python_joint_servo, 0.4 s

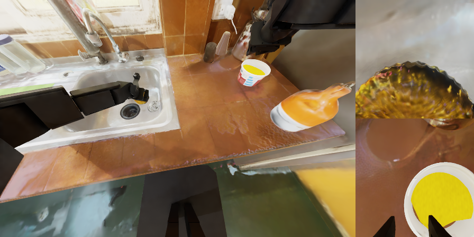R joints -106 44 107 -111 -109 -73 45, 618 -257 131, 53 -16 -83, -15 -98 10, 29. L joints 56 -43 -83 84 78 32 -39, 649 252 -143, 49 -8 -87, -17 -98 -1, 83. Torso joints 100. Base. Camera 218 25 328, 50 0 -87, 0 -100 0
right.servo_j([-1.847, 0.766, 1.859, -1.936, -1.902, -1.279, 0.779])
right.gripper.move(0.029)
left.servo_j([0.980, -0.743, -1.441, 1.466, 1.353, 0.556, -0.687])
left.gripper.move(0.083)
torso.move(0.100)
base.move(0.000, 0.000, 0.000)

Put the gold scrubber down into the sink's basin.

right.gripper.move(0.030)
left.servo_j([0.979, -0.740, -1.432, 1.463, 1.352, 0.549, -0.686])
left.gripper.move(0.070)
